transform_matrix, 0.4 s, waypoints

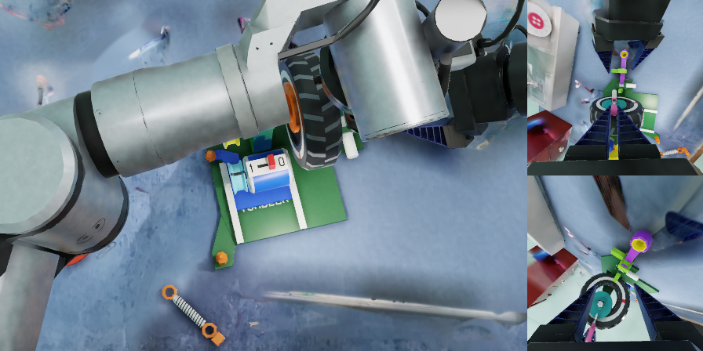R 471 -204 86, 17 71 -68, -78 -32 -53, 72. L 446 -130 185, 30 -16 -94, -93 -25 -26, 13. Camera 155 -2 858, 27 -3 -96, -1 -100 3
right matrix: 0.599 -0.784 0.166 0.471 -0.623 -0.325 0.712 -0.204 -0.504 -0.529 -0.683 0.086; gripper: 0.072
left matrix: 0.196 -0.933 0.301 0.446 -0.955 -0.251 -0.157 -0.130 0.222 -0.256 -0.941 0.185; gripper: 0.013

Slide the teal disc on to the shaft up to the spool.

right matrix: 0.599 -0.784 0.166 0.471 -0.623 -0.325 0.711 -0.204 -0.503 -0.529 -0.683 0.086
left matrix: 0.195 -0.932 0.304 0.449 -0.958 -0.248 -0.146 -0.130 0.212 -0.263 -0.941 0.176; gripper: 0.000
